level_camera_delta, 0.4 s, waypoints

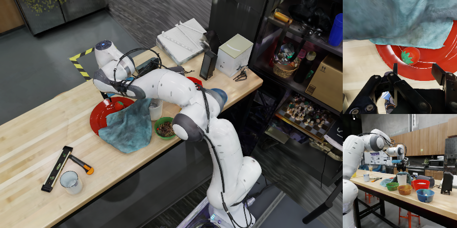R -265 1156 902, 1 100 -1, -87 0 -50, 65. Camera 1246, 0 82 57, 100 0 0

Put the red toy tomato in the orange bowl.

R499562499501505501501
